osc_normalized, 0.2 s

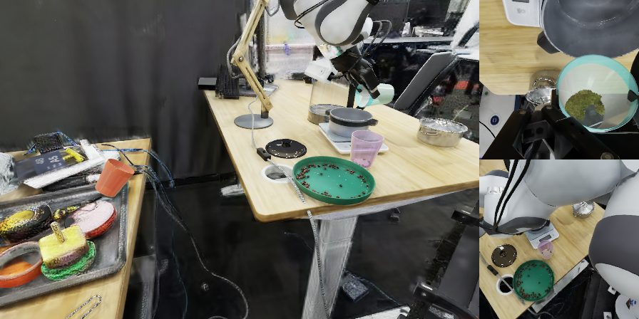R 514 -268 151, -38 -55 -74, 83 -55 -1, 72. Camera 206 525 350, 65 -59 -49, -67 -74 -1

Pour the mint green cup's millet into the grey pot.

[0.019, 0.022, -0.014, -0.145, 0.092, 0.004, -0.35]
